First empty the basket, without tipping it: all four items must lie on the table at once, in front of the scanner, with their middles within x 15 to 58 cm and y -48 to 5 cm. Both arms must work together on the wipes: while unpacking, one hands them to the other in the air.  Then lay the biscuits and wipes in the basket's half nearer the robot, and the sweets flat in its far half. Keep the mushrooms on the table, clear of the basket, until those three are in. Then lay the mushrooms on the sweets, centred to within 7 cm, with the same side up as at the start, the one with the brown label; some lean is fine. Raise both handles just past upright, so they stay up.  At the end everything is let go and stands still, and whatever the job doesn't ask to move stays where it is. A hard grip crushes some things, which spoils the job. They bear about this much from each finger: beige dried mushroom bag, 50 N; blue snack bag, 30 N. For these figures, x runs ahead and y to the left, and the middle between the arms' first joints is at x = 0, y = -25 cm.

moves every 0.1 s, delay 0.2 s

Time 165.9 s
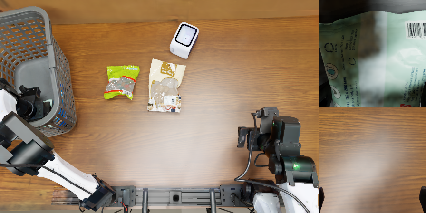C571 R573692294499583556600501500099 L376718313498600504598501520086

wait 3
L497493503
L495486506
L493475508
L491466510
L493456510503500503500
L496450508504501504500
L499435513508502508500
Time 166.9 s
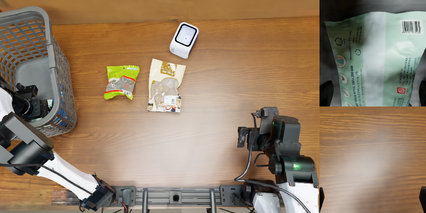C571 R573692294499583556600501500099 L375712312500600502598500520086

L502420517511504512500
L506404518515505516500
L512397519517506518500
L519398513517506517500
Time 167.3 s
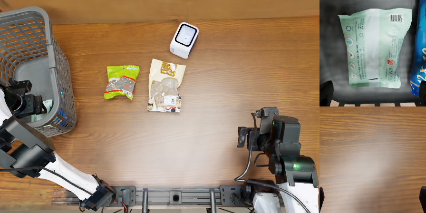C571 R573692294499583556600501500099 L376698313498600503598502518086

L523402509516506517500
L528405505516506516500
L532407503516506516500
L536412503517506515500
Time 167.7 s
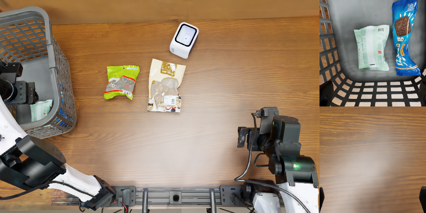C571 R573692294499583556600501500099 L383671316484597517598514512086

L538416504517506515500
L544434508514506513500
L549450512511506511500
L558476516506506510500
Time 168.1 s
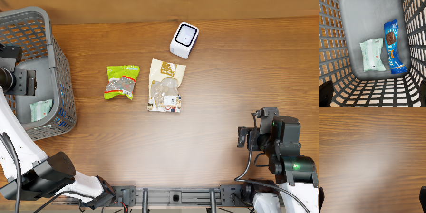C571 R573692294499583556600501500099 L394647318474591532597526505086

L564493518503506509500
L565511515500505510500
L562524512498503510500
L555533512498501510500
